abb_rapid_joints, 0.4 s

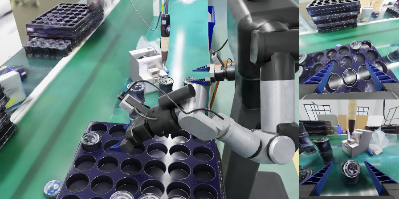R joints 26 -54 66 -115 100 78 35, 175 -276 110, 98 -14 -17, -14 -99 1, 103. L joints -4 30 23 -126 47 73 102, 446 319 220, 80 -22 -56, -28 -96 -3, 103. Camera 295 987 838, 6 -82 -57, -100 -8 0
T_ROB_R: MoveAbsJ [26.1,-53.7,66.4,-115.1,100.3,78.1,35.2], vmax, fine, tool0;
T_ROB_R: g_MoveTo 103.2;
T_ROB_L: MoveAbsJ [-3.8,29.7,23.0,-125.7,47.1,72.6,102.4], vmax, fine, tool0;
T_ROB_L: g_MoveTo 103.4;

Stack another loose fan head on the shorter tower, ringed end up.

T_ROB_R: MoveAbsJ [26.6,-50.6,66.3,-108.9,101.4,79.5,40.0], vmax, fine, tool0;
T_ROB_R: g_MoveTo 103.4;
